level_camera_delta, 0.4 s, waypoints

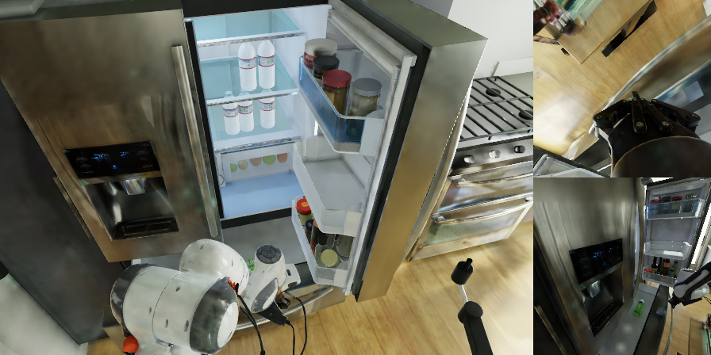R -5 1123 570, 3 100 7, -88 -1 48, 0. Camera 1322, -2 68 74, 100 2 0

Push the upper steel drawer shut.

R496519530499500500500
